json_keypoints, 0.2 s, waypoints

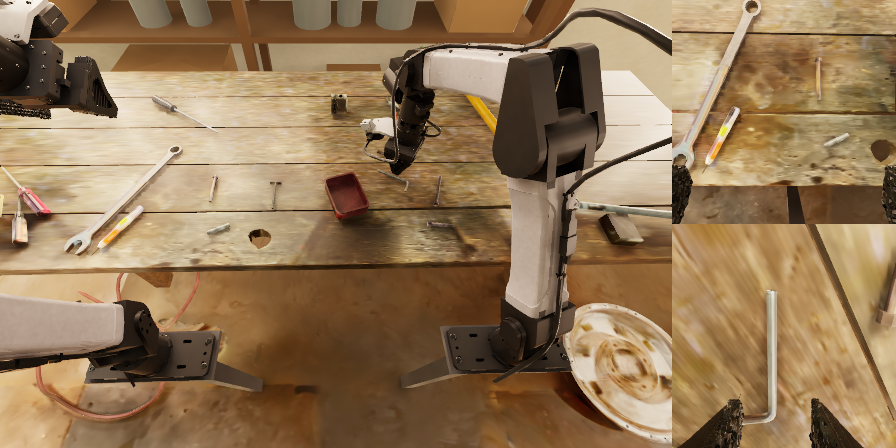R 408 -169 42, 1 0 -100, 86 -50 0, 35. L 274 351 300, 45 -1 -89, 0 -100 1, 94. Camera -83 1 556, 54 -2 -84, -2 -100 1
{"right": {"points": [407.2, -169.4, 162.1, 384.3, -155.2, 42.0, 431.5, -182.8, 42.2]}, "left": {"points": [220.5, 352.8, 407.5, 273.9, 294.5, 300.8, 274.3, 408.5, 299.6]}}

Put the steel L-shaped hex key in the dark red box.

{"right": {"points": [405.8, -169.6, 160.5, 381.1, -156.1, 40.8, 428.2, -183.5, 40.3]}}
